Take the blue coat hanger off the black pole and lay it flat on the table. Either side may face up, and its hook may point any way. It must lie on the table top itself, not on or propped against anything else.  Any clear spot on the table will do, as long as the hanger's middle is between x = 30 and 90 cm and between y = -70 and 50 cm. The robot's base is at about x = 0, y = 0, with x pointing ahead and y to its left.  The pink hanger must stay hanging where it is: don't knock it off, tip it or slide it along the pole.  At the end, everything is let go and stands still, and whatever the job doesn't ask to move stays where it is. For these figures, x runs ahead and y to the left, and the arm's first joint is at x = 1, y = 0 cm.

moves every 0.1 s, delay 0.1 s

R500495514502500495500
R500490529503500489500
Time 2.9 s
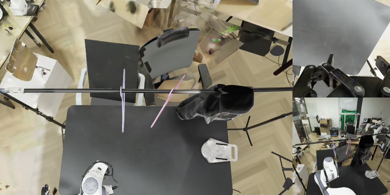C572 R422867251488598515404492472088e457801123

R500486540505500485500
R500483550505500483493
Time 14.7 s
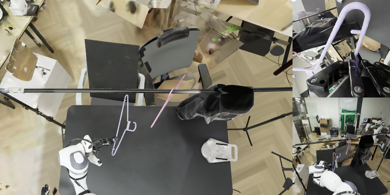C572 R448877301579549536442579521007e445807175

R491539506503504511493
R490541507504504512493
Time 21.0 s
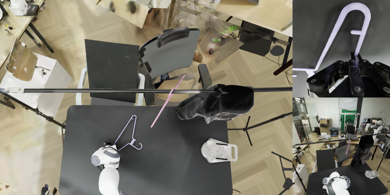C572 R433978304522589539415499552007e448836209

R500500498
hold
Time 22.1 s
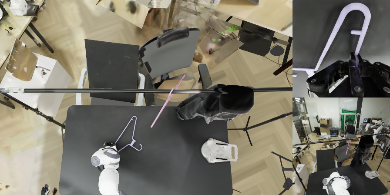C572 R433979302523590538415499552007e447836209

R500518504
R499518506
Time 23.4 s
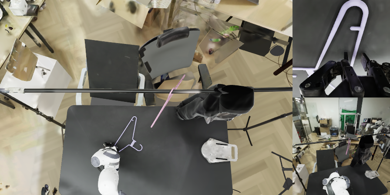C572 R433980302523589539415500552034e447836209

hold
hold
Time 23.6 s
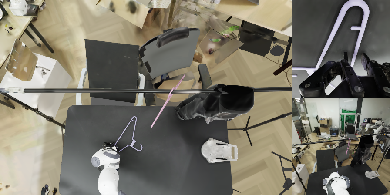C572 R434980302523589539415500552034e447836209

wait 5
R498486497
R496471494
R494450489
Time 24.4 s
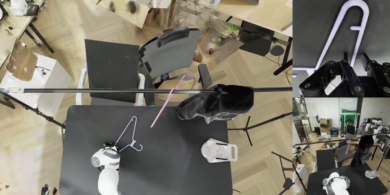C572 R433979302523589539415499553034e447835208

R492434485
R493429481
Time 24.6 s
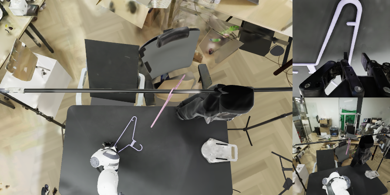C572 R431971302521589540416496553034e447830205

R497431479498499497500
R502453481497499497500
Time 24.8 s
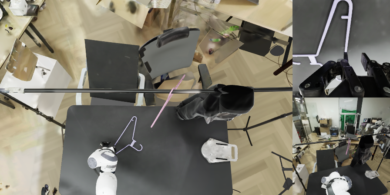C572 R429960300522589541416496554034e447824199

R506474484497498497500
R508491488496498498500
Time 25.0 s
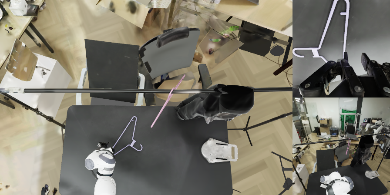C572 R428953298522589541416496554034e448820195

R508500492496498498500
R506502496497499498500
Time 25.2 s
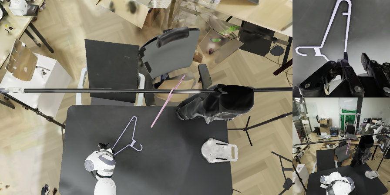C572 R429953297522589540416497554034e448818194

R504500498497499498500
R503499499
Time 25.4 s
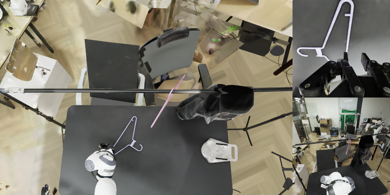C572 R430954296523589539415498553034e449818194

hold
R501498502
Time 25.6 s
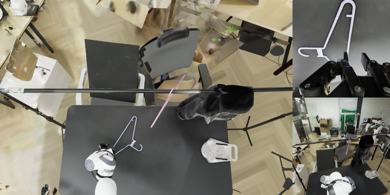C572 R430954296523590538415499553034e449818194

R500498502
R500499502
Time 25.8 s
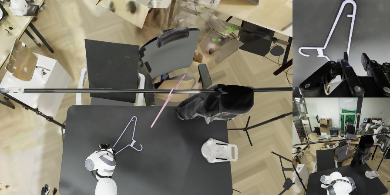C572 R430954296523590538415500553034e450818194

R500499502
hold
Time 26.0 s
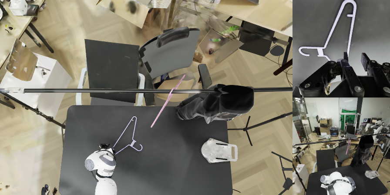C572 R430954296523590538415500553034e450818194

hold
hold
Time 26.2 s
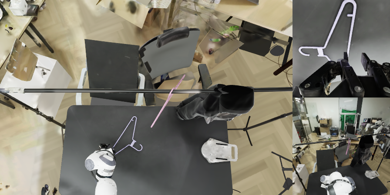C572 R430953296523590538415500553034e450818194

hold
hold
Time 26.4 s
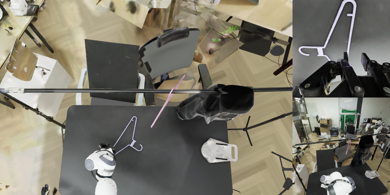C572 R430953296523589538415500553034e450818194

hold
hold
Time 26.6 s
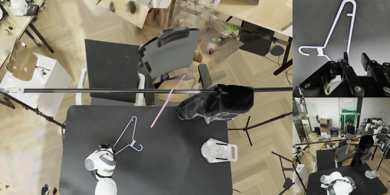C572 R430953296523589538415500553034e450818194

hold
hold
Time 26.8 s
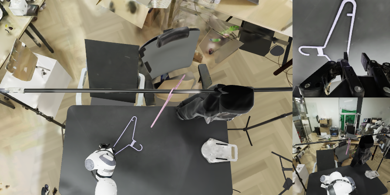C572 R430953296523589538415500553034e450818194

hold
hold
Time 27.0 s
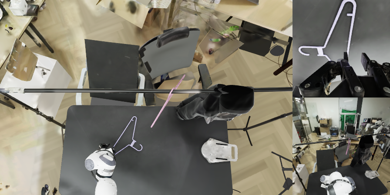C572 R430953296523589538415500553034e450818194

done
